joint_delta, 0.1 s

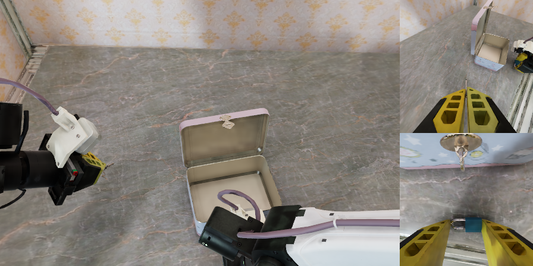R joints 67 87 41 -37 10 54, 122 -85 13, 20 5 -98, 23 -97 0, 47. L joints -1 49 38 -38 34 32, 231 193 170, 50 -60 -62, -77 -64 0, 0. Camera -98 -19 697, 62 6 -78, 7 -100 -2

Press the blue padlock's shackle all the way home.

R500500500500500500490 L500500500500500500499
